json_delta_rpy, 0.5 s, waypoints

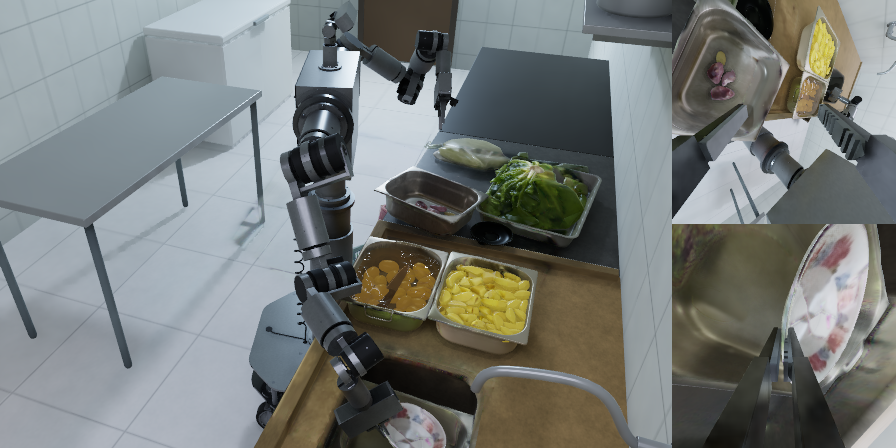R 236 -797 -37, 37 17 -92, 84 36 40, 3. L 385 161 368, 1 -67 -74, 2 -74 67, 60. Base. Camera 205 -1727 1222, -8 82 -56, 100 10 0

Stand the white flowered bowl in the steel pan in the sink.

{"right": {"position": {"x": 0.2, "y": -0.2, "z": -30.6}, "rotation": {"roll": 0.1, "pitch": 0.0, "yaw": 0.0}, "grip": 0.00}, "left": {"position": {"x": 0.1, "y": -0.2, "z": 0.0}, "rotation": {"roll": -0.1, "pitch": -0.1, "yaw": 0.0}}}
